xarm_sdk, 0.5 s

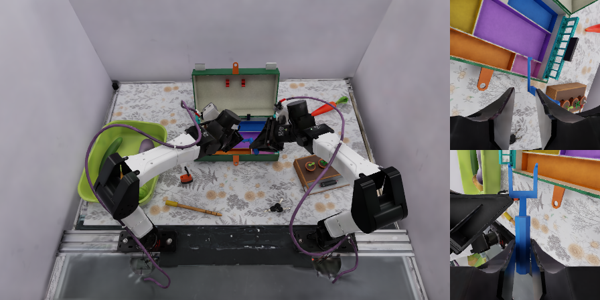R 283 -67 182, 32 76 -57, 8 -62 -78, 16. L 315 -3 173, 68 -23 -69, 32 -76 57, 27. Camera -209 11 972, 51 3 -86, 1 -100 -3
right.set_servo_cartesian([282.7, -66.9, 182.1, -126.3, -14.9, -12.1])
right.set_gripper_position(141)
left.set_servo_cartesian([315.4, -3.5, 173.3, 140.8, -26.4, 42.7])
left.set_gripper_position(241)

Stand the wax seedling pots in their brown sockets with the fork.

right.set_servo_cartesian([243.7, -133.9, 177.0, -136.6, -21.4, -13.9])
right.set_gripper_position(0)
left.set_servo_cartesian([293.6, 7.0, 200.5, 139.7, -26.2, 43.7])
left.set_gripper_position(242)
